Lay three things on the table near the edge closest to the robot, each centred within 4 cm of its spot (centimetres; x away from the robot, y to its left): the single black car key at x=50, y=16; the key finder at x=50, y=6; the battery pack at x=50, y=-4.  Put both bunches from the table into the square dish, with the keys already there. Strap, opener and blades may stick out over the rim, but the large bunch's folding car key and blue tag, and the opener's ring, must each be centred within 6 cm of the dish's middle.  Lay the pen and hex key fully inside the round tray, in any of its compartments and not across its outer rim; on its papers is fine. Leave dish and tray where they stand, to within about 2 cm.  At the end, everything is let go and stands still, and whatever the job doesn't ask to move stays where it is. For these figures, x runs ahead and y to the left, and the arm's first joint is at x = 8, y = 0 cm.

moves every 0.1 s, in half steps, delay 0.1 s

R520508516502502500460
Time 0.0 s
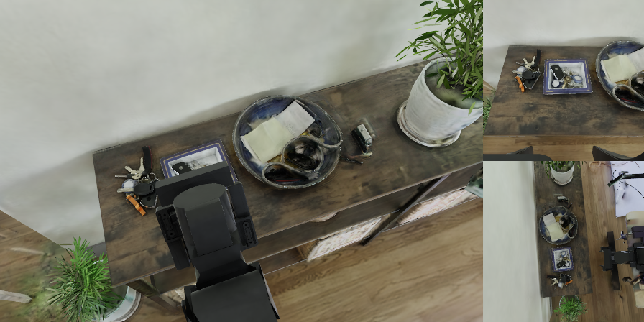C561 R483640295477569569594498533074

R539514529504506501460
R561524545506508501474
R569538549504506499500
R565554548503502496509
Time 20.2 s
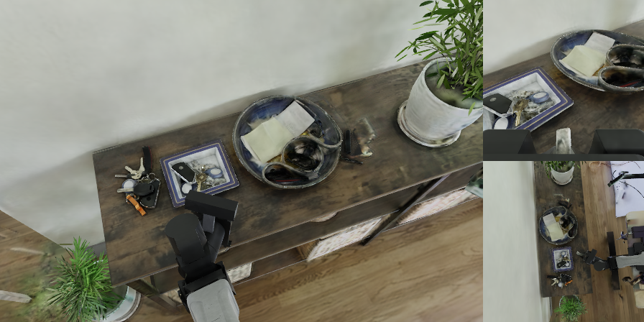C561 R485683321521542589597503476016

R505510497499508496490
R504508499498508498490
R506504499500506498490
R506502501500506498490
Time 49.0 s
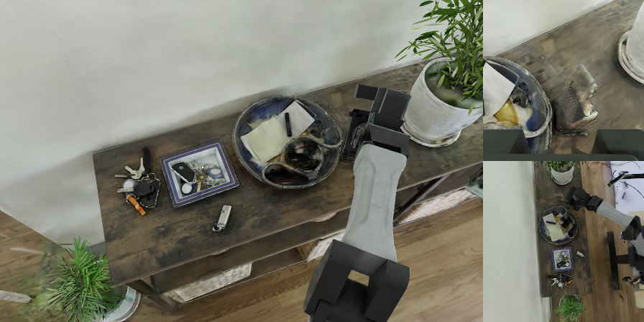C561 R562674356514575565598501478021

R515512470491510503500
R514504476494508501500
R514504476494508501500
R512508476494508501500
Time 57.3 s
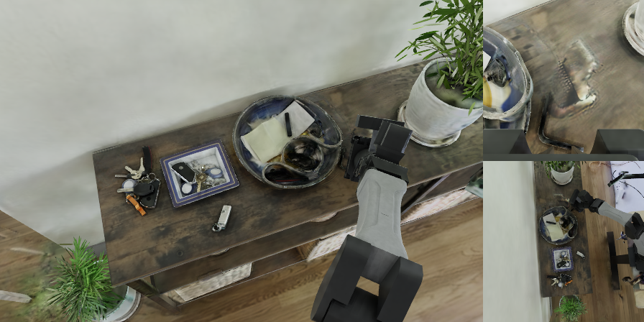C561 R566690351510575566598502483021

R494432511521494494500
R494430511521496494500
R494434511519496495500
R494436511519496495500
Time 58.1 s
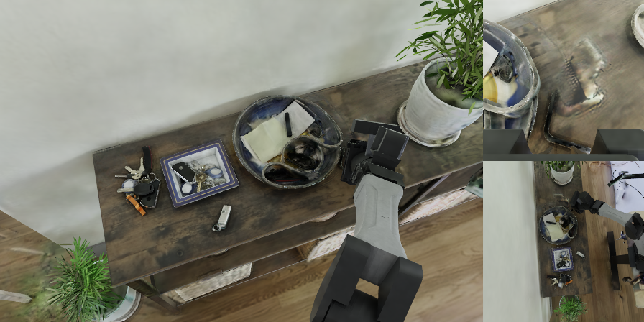C561 R564691350508573568599503486021

R500430510517500495500
R498432510515500495500
R500434510515500497500
R500448510513500496500
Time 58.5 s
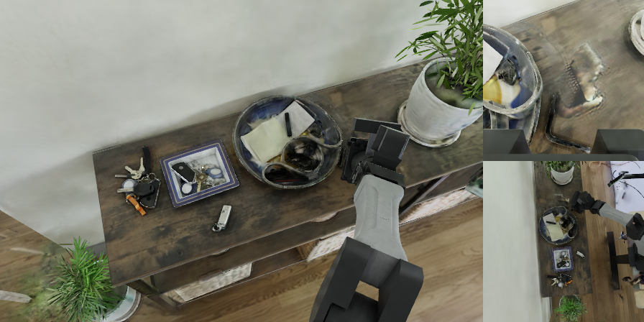C561 R564688351508571570599502486021

R501472506508500499500
hold
R499516494
R497520491493502503500
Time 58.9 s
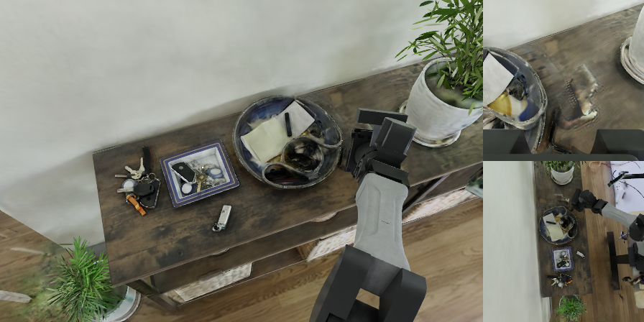C561 R564680353509565575599501487021

R499518494493502503500
R499516494495502503500
R499516494
R499516494
R501516494
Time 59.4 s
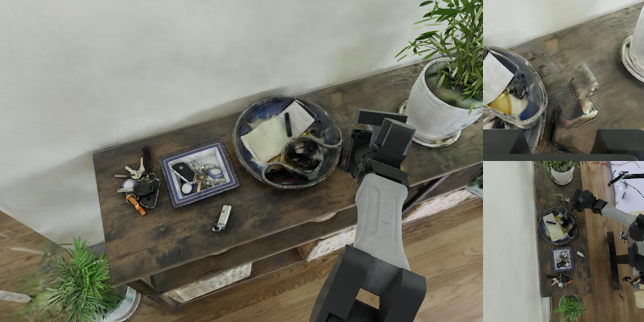C561 R564680353509566575599501487021

R501516494
R501516494
R501514494
R501514494
R501514496
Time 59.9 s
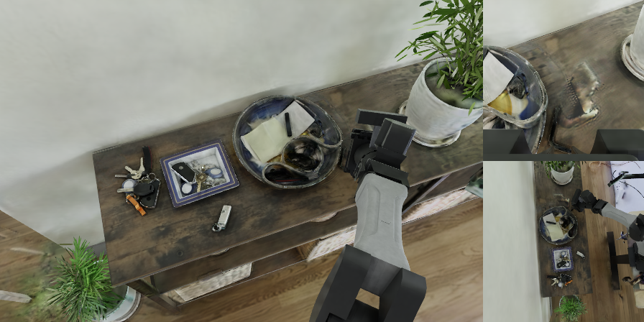C561 R564680353509566575599502486021

R501512496
R500512498
R500510498
R500510498
R502506498
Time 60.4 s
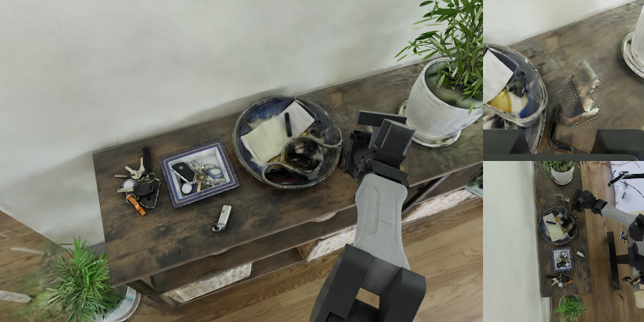C561 R564681352509567574599502486021

hold
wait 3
R500500512506498499500
R500502522514496499500
R502506537524496500500
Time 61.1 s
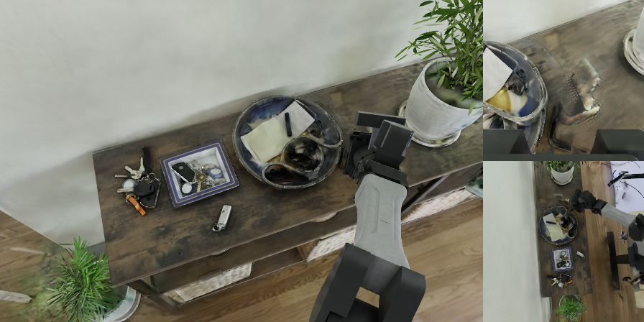C561 R564683352508567574599502486021

R503504553536494500500
R505496566545492500500
R503486572549492499500
R506476566549492499500
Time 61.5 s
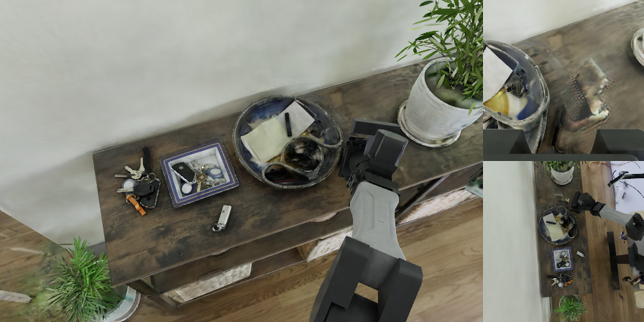C561 R563689356506561579599506489021

R508470560547494496500
R507472550537494496500
R507482540529496497500
R505486531520496500500
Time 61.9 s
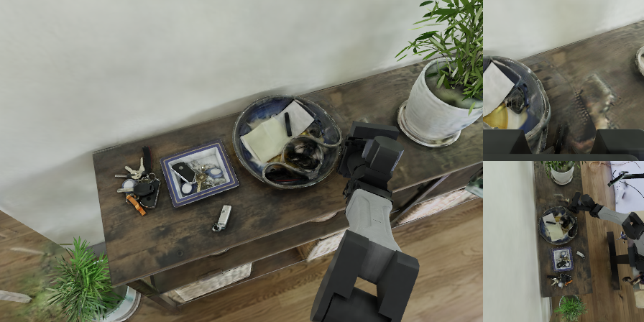C561 R563689362504548588599507491021

R502494523512496500500
R501500518508496499500
R499504516506496499500
R500508514
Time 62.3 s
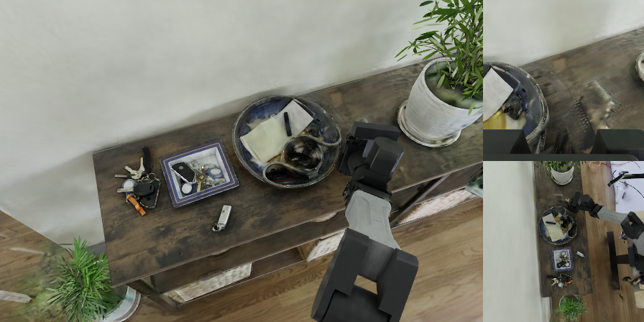C561 R563689364504544590599508492021

R498512512502498500500
R498512510
R498512510
R500506510
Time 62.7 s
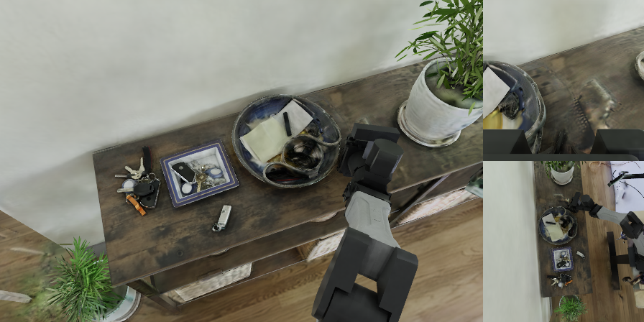C561 R564691364504544590599508492021

R500500510
R500500510
R500502510
R500500510
R501500508
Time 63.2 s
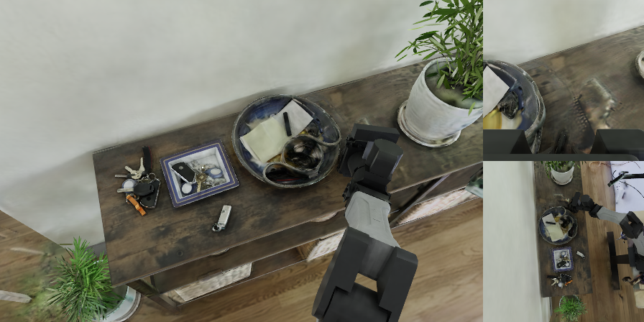C561 R564691364504544590599508492021

R499502506
R497502504
hold
hold
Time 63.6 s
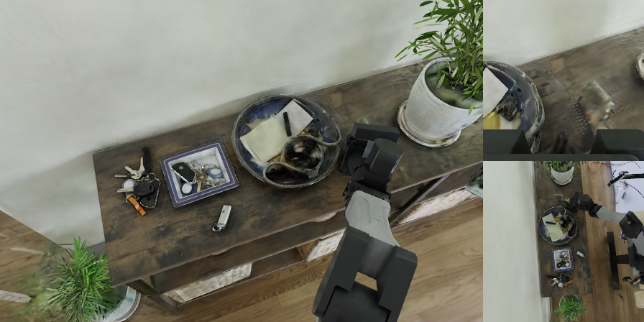C561 R564691365504543590599508492021

R498500502500498500479
R498502502500498500479
R498500502500498500492
R498500500500498500495
